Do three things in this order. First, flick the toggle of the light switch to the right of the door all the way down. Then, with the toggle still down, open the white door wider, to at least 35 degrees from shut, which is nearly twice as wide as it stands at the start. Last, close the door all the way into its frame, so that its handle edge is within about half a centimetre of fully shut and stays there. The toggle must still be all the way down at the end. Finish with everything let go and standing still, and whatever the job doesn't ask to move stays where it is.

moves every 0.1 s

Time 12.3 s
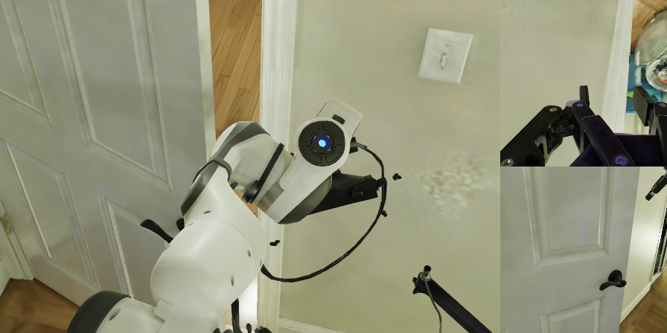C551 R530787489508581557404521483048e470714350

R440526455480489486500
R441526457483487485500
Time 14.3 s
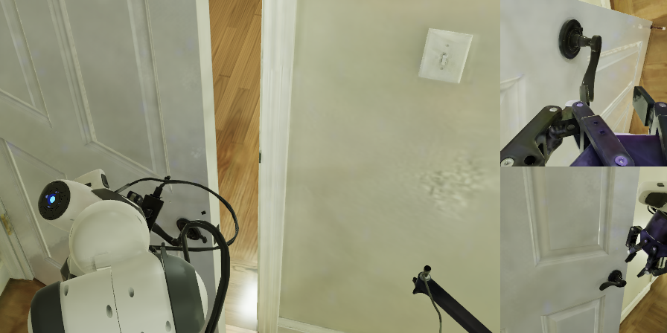C551 R442839483529587541459550424048e459716368

R497494521503506505500
R498493519503506505500
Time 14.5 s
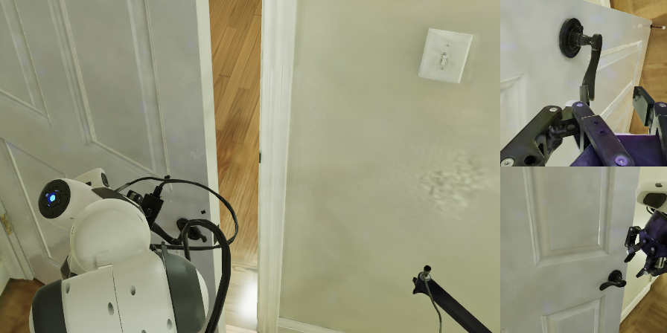C551 R442839484529587541458550424048e459716369

R498493518503506504500
R498495515502505504500
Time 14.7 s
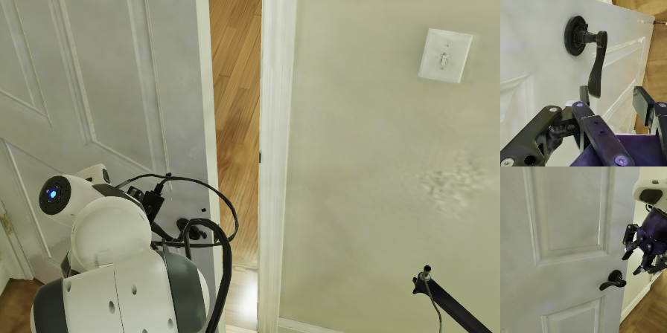C551 R442838486528586542455550426048e459716370

R498498510501503503500
R498501505
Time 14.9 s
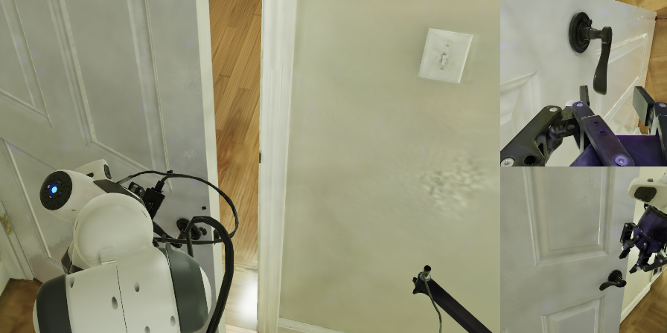C551 R442837488528586542453550427048e460717371

R499501501
hold
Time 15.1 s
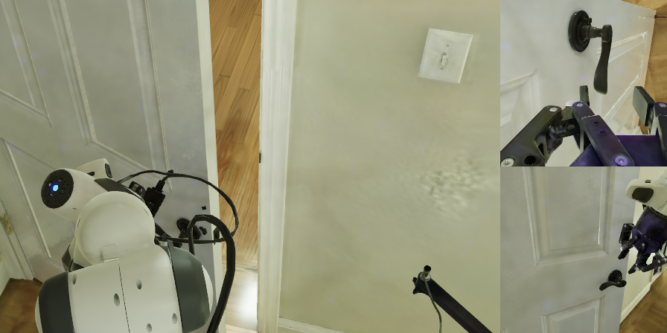C551 R442838488527587542452550427048e460717372

hold
R500499498
R501499498
R501499498
R501499498
R501499498
R501499498
R501499498
R502506502
R504513506
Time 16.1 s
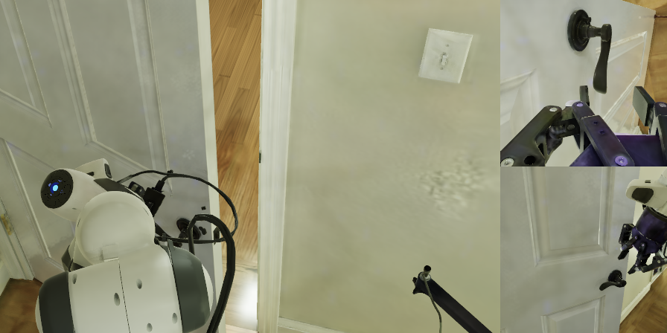C551 R442838488527587542453550427048e460717372

R507531514
R509547522
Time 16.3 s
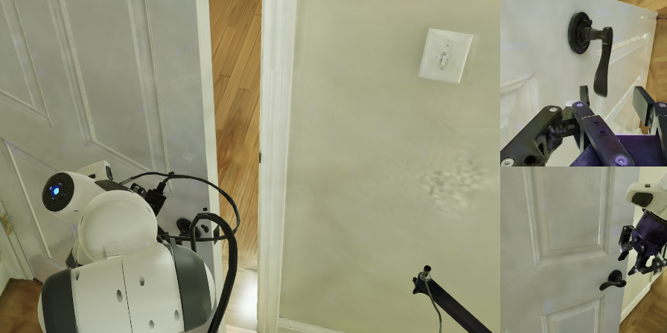C551 R443840489528586542453551428048e462718375

R509556529
R508560533
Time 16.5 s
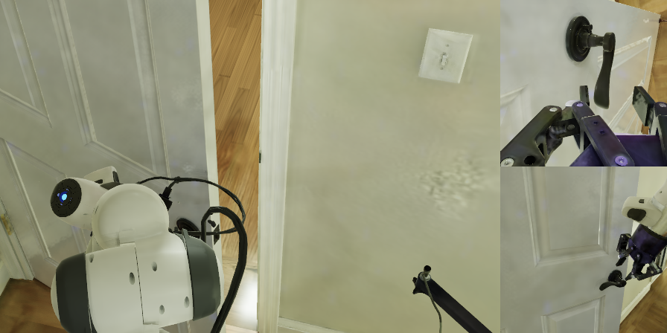C551 R446847491529586542453551428048e464720381

R505554532
R502548529
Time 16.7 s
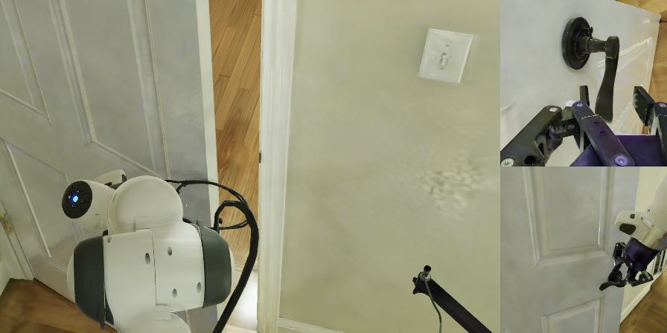C551 R449855495529587541453550428048e467724388

R498537524
R497529521
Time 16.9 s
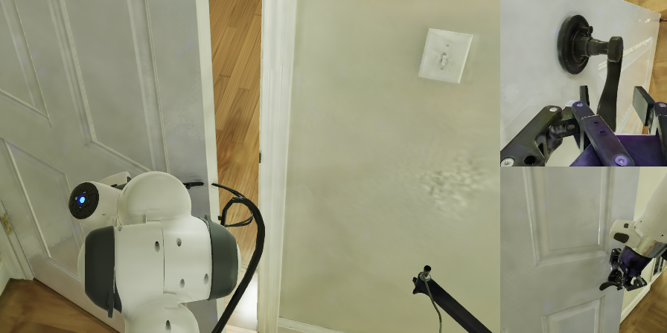C551 R449859497528587540452549427048e469727393

R495519516
R495513512
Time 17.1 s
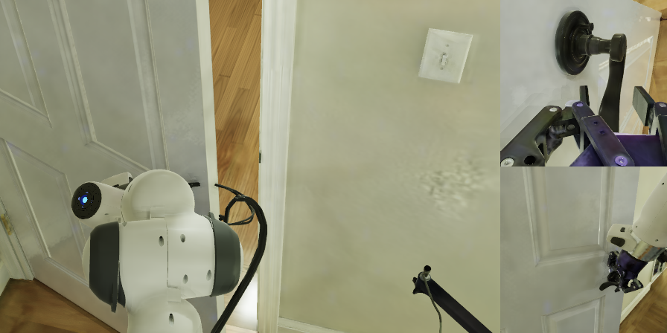C551 R449862499528587540452549427048e470728396

R495508509
R495506507
